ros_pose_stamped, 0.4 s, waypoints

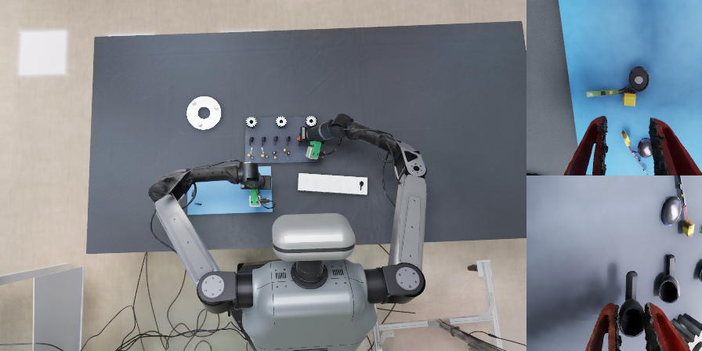R 502 -50 35, 1 51 -86, 6 86 51, 13. L 326 123 45, -6 -12 -99, 5 99 -13, 24. Camera 170 116 1482, 13 -1 -99, -4 -100 0
right_pose: {position: {x: 0.5019, y: -0.0504, z: 0.0352}, orientation: {x: -0.032, y: -0.964, z: -0.265, w: 0.003}}
right_gripper: {position: 0.0135}
left_pose: {position: {x: 0.3261, y: 0.1231, z: 0.0448}, orientation: {x: -0.029, y: -0.997, z: 0.062, w: 0.028}}
left_gripper: {position: 0.0240}

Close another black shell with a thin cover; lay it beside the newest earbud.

right_pose: {position: {x: 0.5037, y: -0.0486, z: 0.0329}, orientation: {x: -0.011, y: -0.967, z: -0.256, w: -0.002}}
right_gripper: {position: 0.0000}
left_pose: {position: {x: 0.3238, y: 0.1226, z: 0.0401}, orientation: {x: -0.066, y: -0.997, z: 0.029, w: 0.031}}
left_gripper: {position: 0.0246}
